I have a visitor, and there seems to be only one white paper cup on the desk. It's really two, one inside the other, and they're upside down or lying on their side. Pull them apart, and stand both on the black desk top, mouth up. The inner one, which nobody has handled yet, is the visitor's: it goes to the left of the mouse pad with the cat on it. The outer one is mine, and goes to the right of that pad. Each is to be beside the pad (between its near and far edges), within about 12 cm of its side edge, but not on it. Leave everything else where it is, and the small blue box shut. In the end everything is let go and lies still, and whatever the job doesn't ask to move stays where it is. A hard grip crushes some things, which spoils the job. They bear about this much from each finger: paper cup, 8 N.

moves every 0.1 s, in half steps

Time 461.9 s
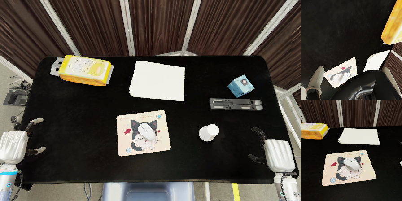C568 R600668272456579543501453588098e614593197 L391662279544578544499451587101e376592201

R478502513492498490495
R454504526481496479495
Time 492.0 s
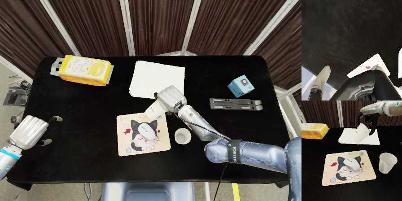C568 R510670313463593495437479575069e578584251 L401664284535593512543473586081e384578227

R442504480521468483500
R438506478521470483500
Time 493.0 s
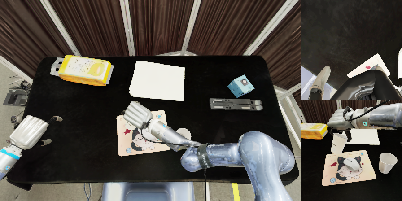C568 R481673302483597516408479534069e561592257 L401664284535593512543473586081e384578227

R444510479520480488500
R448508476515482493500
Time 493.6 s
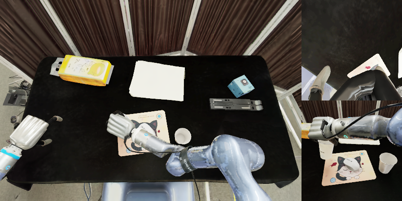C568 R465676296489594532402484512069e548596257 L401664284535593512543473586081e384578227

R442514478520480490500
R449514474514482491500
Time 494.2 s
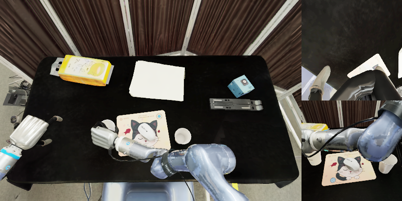C568 R449681290491588546401495491068e535601254 L401664284535593512543473586081e384578227

R462530486513486493500
R465534481511486494500
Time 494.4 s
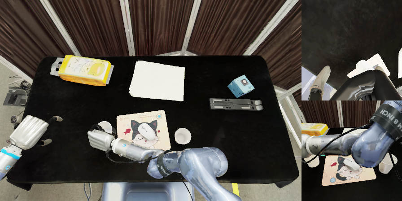C568 R445684288491587549401497486068e532604252 L401664284535593512543473586081e384578227

R472526485511490494500
R484516491505494497500
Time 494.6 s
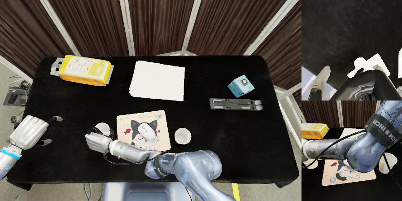C568 R443686287491585551401499483068e530606251 L401664284535593512543473586081e384578227

R493516495
R500518502
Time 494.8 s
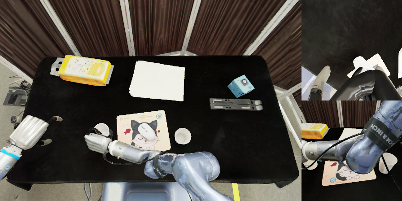C568 R442687287490585552401499483068e529607250 L401664284535593512543473586081e384578227

R502522498
R500518500
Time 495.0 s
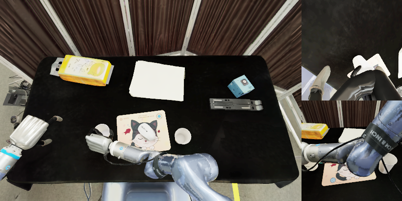C568 R442689287490585552401499483068e529609249 L401664284535593512543473586081e384578227

R500516500
R502516500
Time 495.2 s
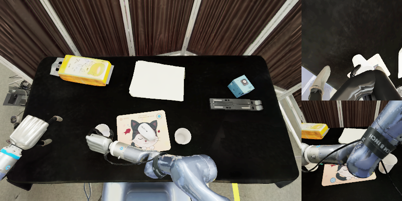C568 R442691287490585552401499483068e528611249 L401664284535593512543473586081e384578227

R502518498
R500512498
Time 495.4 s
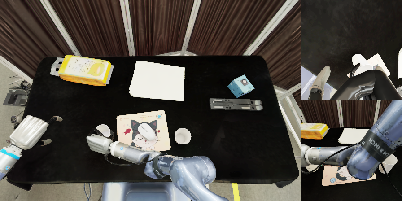C568 R442692287490585552401499483068e528612248 L401664284535593512543473586081e384578227

R500506500
hold
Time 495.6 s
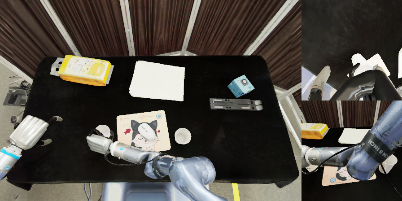C568 R442692287490585552401499483068e528612248 L401664284535593512543473586081e384578227

hold
hold
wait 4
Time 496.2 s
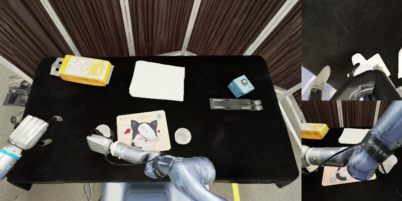C568 R442693287491585552402500483068e528612248 L401664284535593512543473586081e384578227

R502500500500500500524
R502500500500500500524
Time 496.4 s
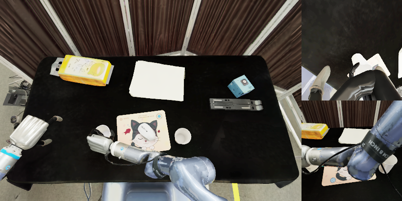C568 R442693287491585552401500483078e528612248 L401664284535593512543473586081e384578227

R500500498500500500511
hold
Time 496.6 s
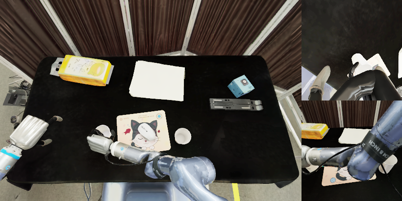C568 R442693287491585552402500483083e528612248 L401664284535593512543473586081e384578227

hold
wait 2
R501470494
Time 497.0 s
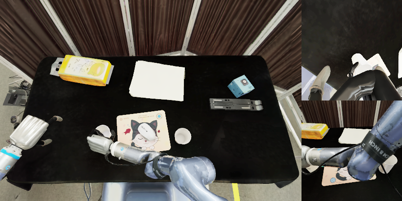C568 R442692286491585552402500482083e528611248 L401664284535593512543473586082e384578227

R501442487
R507428492
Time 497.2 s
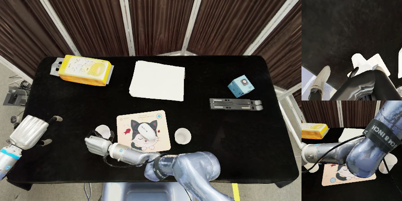C568 R443686284491585552402500482083e530605251 L401664284535593512543473586082e384578227

R515428495
R517434494
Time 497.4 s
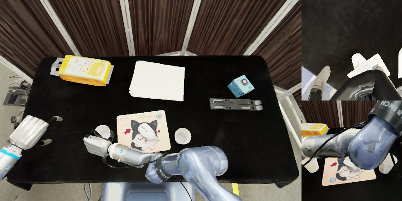C568 R444679283491585552402500482083e532599254 L401664284535593512543473586082e384578227

R531440502
R546446504
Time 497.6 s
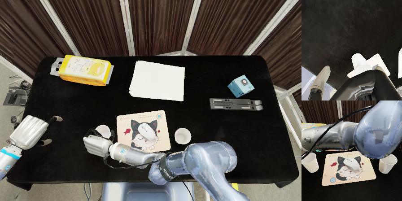C568 R448673283490585552402499482083e535593255 L401664284535593512543473586082e384578227

R553452509
R553462511
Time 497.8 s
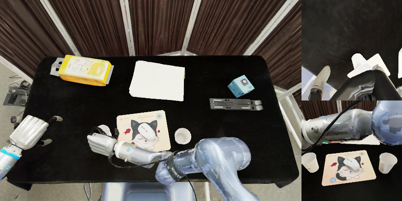C568 R453668284490585552402499483083e540588257 L401664284535593512543473586082e384578227

R550474514
R546480513
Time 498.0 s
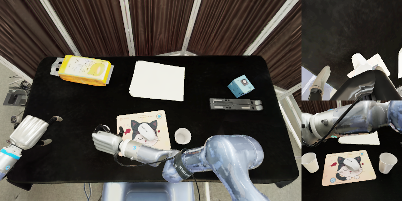C568 R458666285490585552401499483083e544585257 L401664284535593512543473586082e384578227

R537484509
R524490505
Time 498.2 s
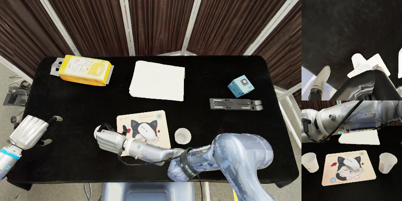C568 R461664286490585552401499483083e546583257 L401664284535593512543473586082e384578227

R519492504
R519494504
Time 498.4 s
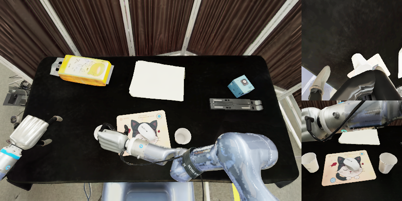C568 R463663286490585552402499483083e548582257 L401664284535593512543473586082e384578227

R518494506
R515494505
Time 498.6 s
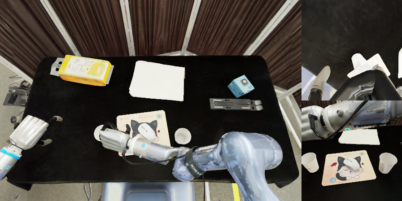C568 R464663286490585552401499483083e549582257 L401664284535593512543473586082e384578227

R515494503
R515496503
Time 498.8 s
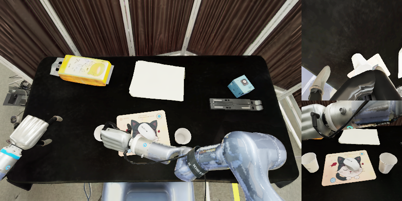C568 R465662287490585552402499483083e550581257 L401664284535593512543473586082e384578227

R515496503
R511498504
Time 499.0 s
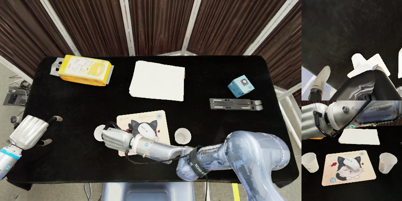C568 R466662287490585552402499483083e551580257 L401664284535593512543473586082e384578227

R507500503
hold
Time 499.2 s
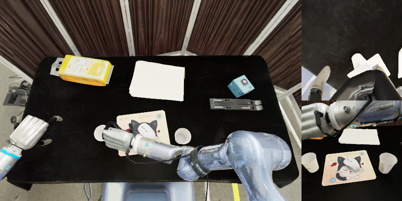C568 R467662287490585552402499483083e552580257 L401664284535593512543473586082e384578227

hold
hold
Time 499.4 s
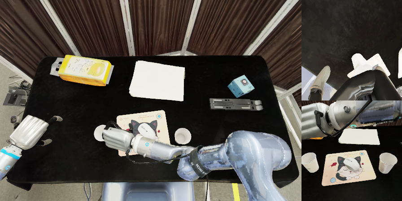C568 R467662287490585552402499483083e552580257 L401664284535593512543473586082e384578227

hold
hold
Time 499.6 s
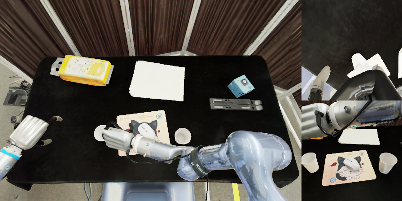C568 R467662287491585552402500483083e552580257 L401664284535593512543473586082e384578227

hold
hold
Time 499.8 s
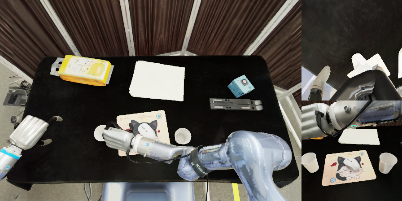C568 R467662287491585552402500483083e552580257 L401664284535593512543473586082e384578227

hold
hold
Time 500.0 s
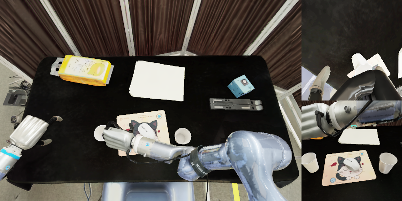C568 R467662287491585552402500483083e552580257 L401664284535593512543473586082e384578227

hold
hold
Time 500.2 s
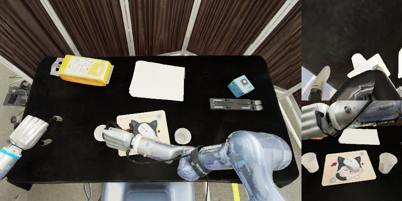C568 R467662287491585552402500483083e552580257 L401664284535593512543473586082e384578227

done
